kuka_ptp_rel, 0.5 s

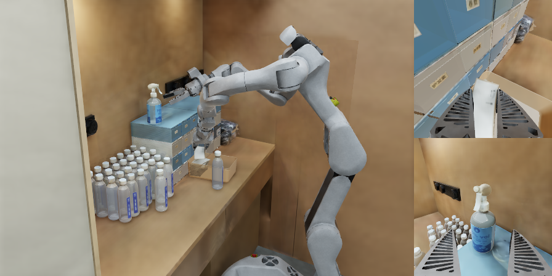R joints -57 -40 23 -127 41 -53 25, 605 -262 442, 83 44 -35, 47 -88 0, 116. L joints -29 -4 122 -73 -93 14 8, 451 -325 159, 21 -65 -73, -95 -30 -1, 53. Camera 124 1776 991, 13 -93 -34, -99 -14 0

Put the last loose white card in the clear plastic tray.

R: PTP_REL {A1 0.00, A2 0.00, A3 0.00, A4 -0.01, A5 -0.05, A6 0.08, A7 0.00}
R: GRIP(116.4)
L: PTP_REL {A1 8.44, A2 -5.93, A3 -2.43, A4 13.91, A5 6.55, A6 1.09, A7 -4.49}
L: GRIP(65.3)
